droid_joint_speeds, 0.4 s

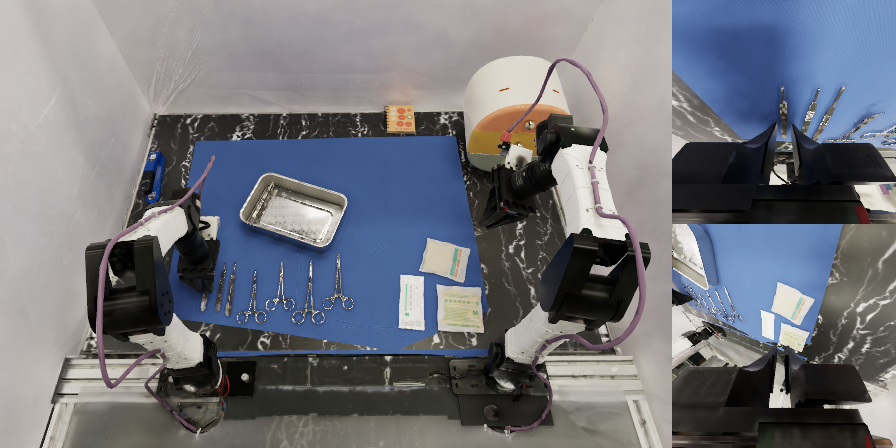R joints -11 94 86 -77 -27 -8, 283 -287 171, 15 42 -89, 1 -91 -42, 13. L joints 8 92 50 -50 0 7, 208 338 15, -3 1 -100, 0 -100 -1, 21. Camera -174 15 944, 50 2 -86, 0 -100 -2

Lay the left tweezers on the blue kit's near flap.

[0.00, 0.00, 0.00, 0.00, 0.00, 0.00, 0.87, -0.01, 0.00, 0.00, 0.00, -0.02, 0.00, 0.77]
